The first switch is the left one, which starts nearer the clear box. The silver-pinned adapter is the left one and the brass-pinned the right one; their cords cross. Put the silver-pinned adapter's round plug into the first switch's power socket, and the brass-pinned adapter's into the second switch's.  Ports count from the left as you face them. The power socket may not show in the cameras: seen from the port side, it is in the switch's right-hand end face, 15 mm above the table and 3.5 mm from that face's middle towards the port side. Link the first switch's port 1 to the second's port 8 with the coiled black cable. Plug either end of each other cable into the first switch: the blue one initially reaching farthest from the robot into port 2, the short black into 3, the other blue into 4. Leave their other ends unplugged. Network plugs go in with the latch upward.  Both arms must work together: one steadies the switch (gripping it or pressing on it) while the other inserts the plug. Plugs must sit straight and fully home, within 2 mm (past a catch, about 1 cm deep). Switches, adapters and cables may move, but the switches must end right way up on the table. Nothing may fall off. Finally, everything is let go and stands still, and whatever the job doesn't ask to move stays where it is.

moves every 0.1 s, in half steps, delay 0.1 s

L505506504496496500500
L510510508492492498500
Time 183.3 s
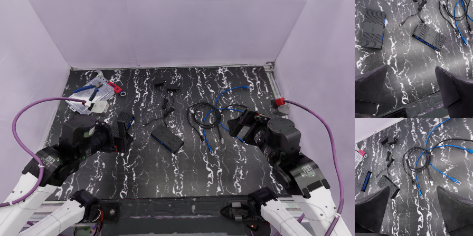C557 R555648341486539591592540497087 L452658333532558575595476478087

L522524517482482497500
L529532524475472497500
L537534533469462496500
L539526539468454494500
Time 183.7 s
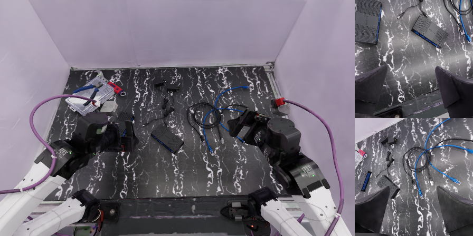C557 R555648341486539591592540497087 L456665334528567568596476484087

L539518544470450490500
L539514544472448489500
L538516542470446490500
L542522540469448491500
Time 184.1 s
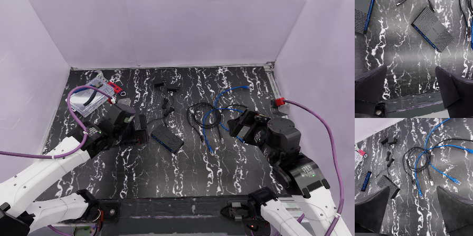C557 R555648341486539591592540497087 L463673340516580557597475507087

L541526538467448492500
L541528536467450492500
L543528535465450493500
L545528531462452493500
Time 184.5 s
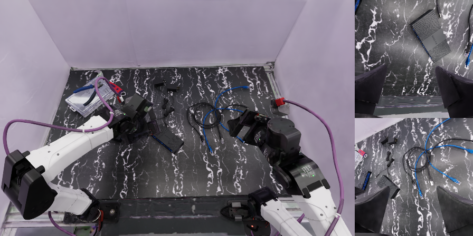C557 R555648341486539591592540497087 L470680346506590544592478532087

L548530527462452493500
L547532522460452492500
L543532520460454492500
L538528516461458494500
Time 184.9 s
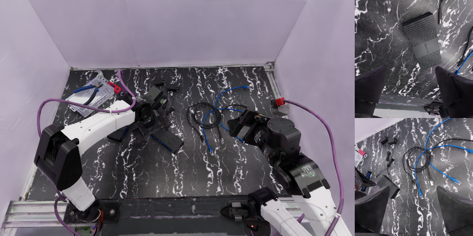C557 R555648341486539591592540497087 L479687351500596528584485552087

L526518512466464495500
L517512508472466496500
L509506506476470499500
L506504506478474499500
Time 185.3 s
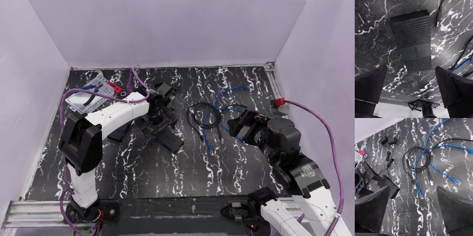C557 R555648341486539591592540497087 L486693354500599514575491565087

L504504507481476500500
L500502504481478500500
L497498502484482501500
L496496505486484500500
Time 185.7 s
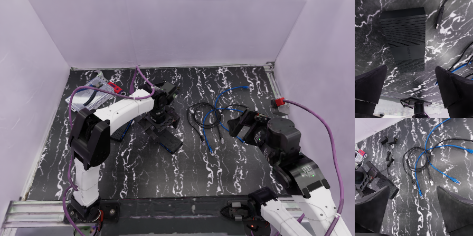C557 R555648341486539591592540497087 L488695355500600507570495571087

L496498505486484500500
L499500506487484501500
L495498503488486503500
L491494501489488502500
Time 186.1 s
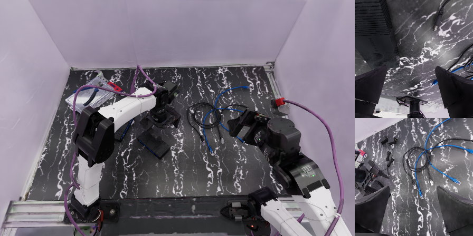C557 R555648341486539591592540497087 L489696357500600503567498574087

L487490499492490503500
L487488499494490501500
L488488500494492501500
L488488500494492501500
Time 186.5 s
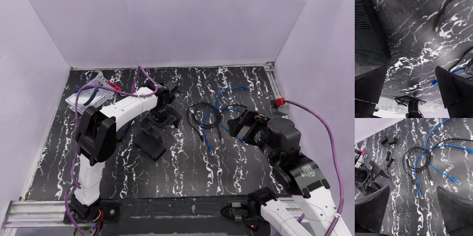C557 R555648341486539591592540497087 L490697356499600501566499575087

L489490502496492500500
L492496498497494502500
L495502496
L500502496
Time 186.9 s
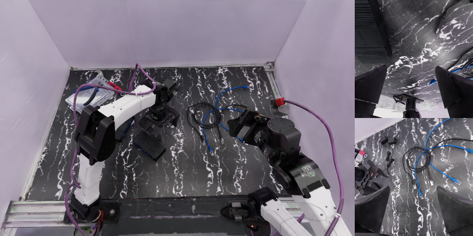C557 R555648341486539591592540497087 L488695357499600500563501578087

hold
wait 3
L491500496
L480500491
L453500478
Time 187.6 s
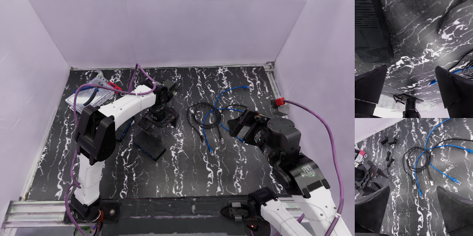C557 R555648341486539591592540497087 L488696356498600499563502578087

L428498467
L437484475505502497500
L437472483512502493500
L442476482514506492500
